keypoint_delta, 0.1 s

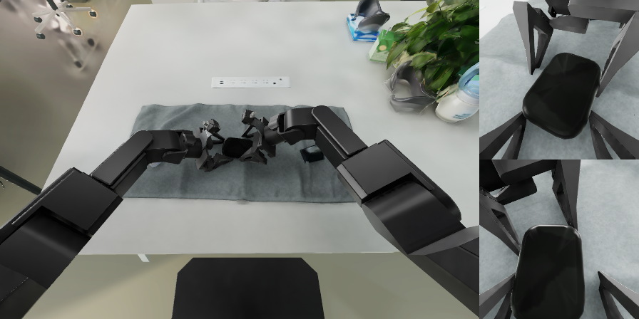R 11 535 346, -75 66 4, 10 7 99, 84. L -44 539 337, 80 54 26, 31 0 -95, 67. Base. Camera 557, -1 87 49, 100 1 0

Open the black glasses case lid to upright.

R500489502501501505500500496 L500500500497500510503500491
